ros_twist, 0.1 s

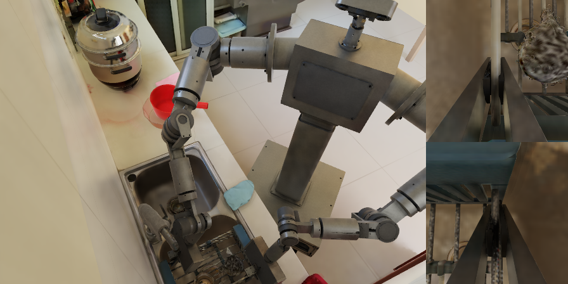R 756 -278 -47, 39 -27 -88, -57 -82 0, 5. L 672 2 -35, 35 -24 -91, -57 -82 0, 5. Base. Camera 993 29 1228, -52 -29 -80, -48 88 0

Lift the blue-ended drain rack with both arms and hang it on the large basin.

right_twist: {linear: {x: -0.002, y: -0.003, z: -0.004}, angular: {x: 0.00, y: 0.00, z: 0.00}}
right_gripper: {position: 0.000}
left_twist: {linear: {x: 0.000, y: -0.003, z: -0.010}, angular: {x: 0.00, y: 0.00, z: 0.00}}
left_gripper: {position: 0.000}
cmd_vel: {linear: {x: 0.000, y: 0.000}, angular: {z: 0.00}}
